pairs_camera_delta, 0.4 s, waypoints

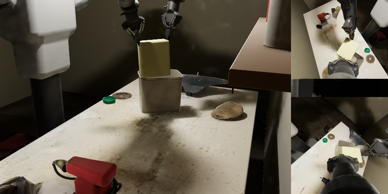R -28 -216 1178, 17 67 72, 93 -36 11, 0. L 93 -234 1201, -16 98 7, -69 -17 71, 0. Camera 505, 0 -94 -33

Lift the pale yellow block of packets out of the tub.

R: position x=-14 y=+21 z=-58 rotation rx=+0.3 ry=-0.7 rz=-1.2 | L: position x=-32 y=+26 z=-52 rotation rx=+0.0 ry=-1.2 rz=+0.7
